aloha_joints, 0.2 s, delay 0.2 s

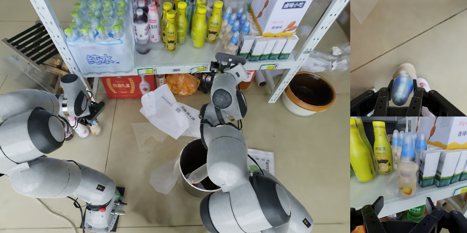R joints -48 -46 68 -145 10 183 36, 585 -181 428, 91 -18 -38, -19 -98 0, 86. L joints -16 -12 38 -154 17 143 119, 374 507 122, -2 3 -100, -93 37 3, 41. Camera -173 11 1138, 52 3 -85, 9 -100 2
[-0.279, -0.215, 0.670, -2.691, 0.303, 2.502, 2.084, 0.45, -0.842, -0.796, 1.192, -2.536, 0.175, 3.196, 0.630, 0.96]

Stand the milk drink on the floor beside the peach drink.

[-0.295, -0.220, 0.699, -2.702, 0.248, 2.532, 2.138, 0.02, -0.846, -0.797, 1.195, -2.538, 0.175, 3.196, 0.630, 0.96]
